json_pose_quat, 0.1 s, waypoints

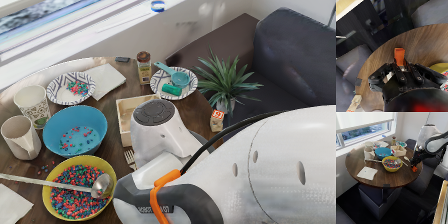R 438 -29 33, 0 -1 -100, 47 88 0, 29. Camera 130 184 787, 53 -41 -74, -63 -78 -2
{"arm": {"position": [0.438, -0.029, 0.033], "rotation": [0.000, 0.242, 0.970, -0.003], "gripper": 0.029}}

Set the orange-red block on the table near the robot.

{"arm": {"position": [0.436, -0.028, 0.034], "gripper": 0.052}}
